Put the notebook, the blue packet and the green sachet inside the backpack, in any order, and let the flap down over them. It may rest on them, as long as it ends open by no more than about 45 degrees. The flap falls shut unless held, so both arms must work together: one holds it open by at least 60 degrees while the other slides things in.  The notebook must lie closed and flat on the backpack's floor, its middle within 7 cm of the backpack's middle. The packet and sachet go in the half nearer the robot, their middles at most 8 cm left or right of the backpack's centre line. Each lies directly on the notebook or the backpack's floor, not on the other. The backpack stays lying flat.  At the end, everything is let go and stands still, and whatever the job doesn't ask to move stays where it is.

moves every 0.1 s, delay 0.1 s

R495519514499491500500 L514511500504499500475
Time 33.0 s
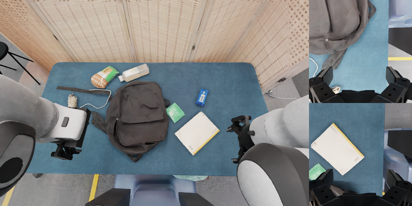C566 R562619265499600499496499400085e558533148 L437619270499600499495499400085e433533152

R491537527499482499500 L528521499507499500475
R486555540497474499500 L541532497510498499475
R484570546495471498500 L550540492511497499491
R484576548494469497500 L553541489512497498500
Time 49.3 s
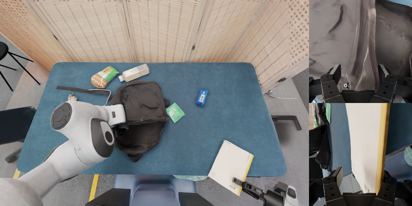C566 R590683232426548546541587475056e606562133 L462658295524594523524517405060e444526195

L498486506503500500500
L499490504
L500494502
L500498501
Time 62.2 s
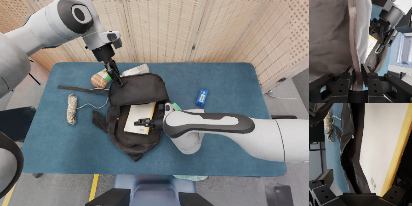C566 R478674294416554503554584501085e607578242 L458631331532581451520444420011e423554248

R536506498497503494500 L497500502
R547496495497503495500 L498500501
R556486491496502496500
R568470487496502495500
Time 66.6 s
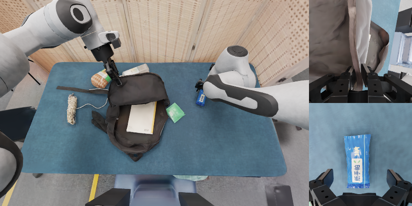C566 R570677341500600500591500458085e587556239 L458631332532582452521444420011e423554248

R499501502
R499501502
R499501501
hold
hold
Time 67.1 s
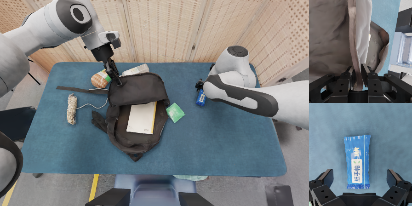C566 R571677341500600500591500458085e587556239 L458631332532582452521444420011e423554248

R498512502500498500500
R498523503500497500500
R497532503500496500500
R497539505500496500500e515529516
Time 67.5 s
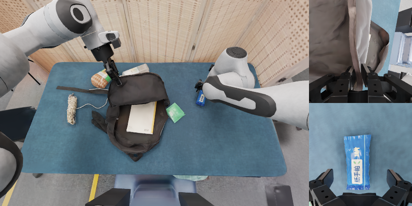C566 R570680341500600500591500460085e587557241 L458631332531582452521444420011e423554248

R498538506500496500500e518531515
R499535507
R500524510
R502513512
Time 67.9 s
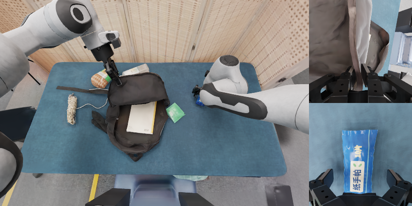C566 R569690339500600498593499464085e588561243 L458631332531582452521444419011e423554248

R503505513
R504502512
R503502511
R502503509
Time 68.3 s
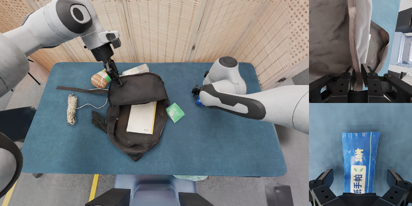C566 R569690341500600500593500463085e590563244 L458631332531582452521444419011e423554248

R501505505
R501504502
R500503499
hold
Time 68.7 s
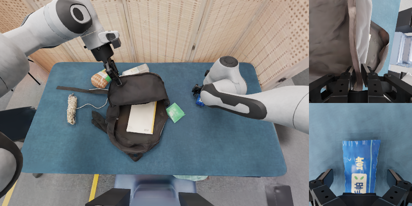C566 R570691343499600501593501462085e591565245 L458631332531582452521444419011e423554248

R499498498
R500497498
R500497499
R501497498
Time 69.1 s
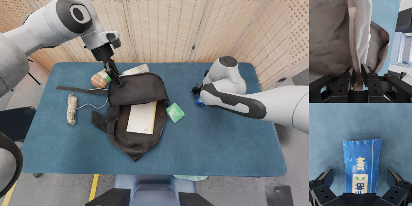C566 R569691343499600500593501463085e592566245 L458631332531582452521444419011e423554248

R501498498
R501498498
R501498498
R501498498
R501498498
R501498498
R501499498
R500500498
R500500498
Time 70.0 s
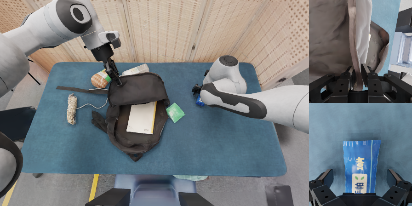C566 R570691343500600500593500463085e591565245 L458631332531582452521444419011e423554248

R500501498
R500501498
hold
hold
hold
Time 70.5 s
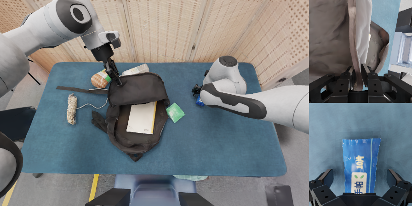C566 R570691342500600500593500463085e591565245 L458631332531582452521444419011e423554248

R500500501500501500460
R500500501500501500460
R499500501500500501460
R499500501500500501460
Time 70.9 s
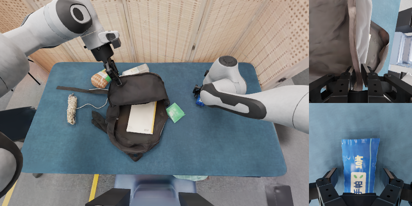C566 R570691342500600500593499462055e591565245 L458631332531582452521444419011e423554248

R499500501500500501460
R500500501500500501460
R500501500500500501460
R499501500500500501460
